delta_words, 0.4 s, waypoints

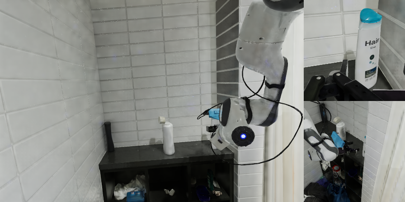R 353 282 787, 19 23 95, 98 2 -20, 84. Camera 738, -1 13 99, 100 7 0

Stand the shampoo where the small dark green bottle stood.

R up 7 away 35 tipaway 3 cw 1 tipright 2 close 1
